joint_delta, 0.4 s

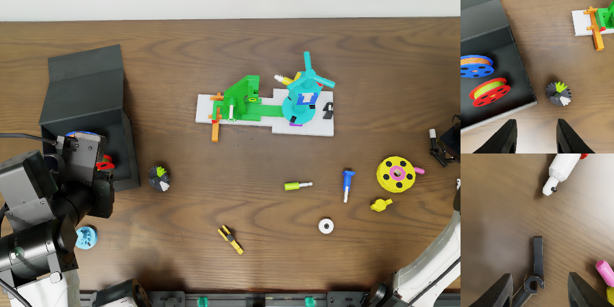R joints -28 125 95 -64 9 115, 337 -460 58, -14 -12 -98, -61 79 -1, 38. L joints 19 50 58 -61 19 24, 234 277 260, 65 -10 -75, -16 -99 -1, 27. Camera 42 40 915, 33 2 -94, 0 -100 -2

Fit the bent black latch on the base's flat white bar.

R498505493512498498501 L499499505494499498501
